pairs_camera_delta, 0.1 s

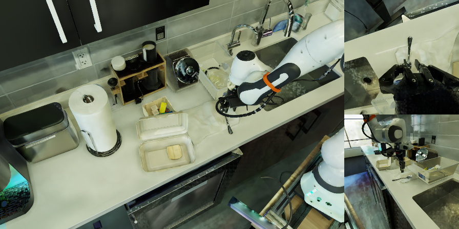R 278 -26 1348, 0 58 81, -98 15 -11, 36. Camera 1164, 0 -59 -81

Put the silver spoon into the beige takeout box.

position x=-2 y=+6 z=+10 rotation rx=-0.1 ry=+0.2 rz=+0.0 grip=+1
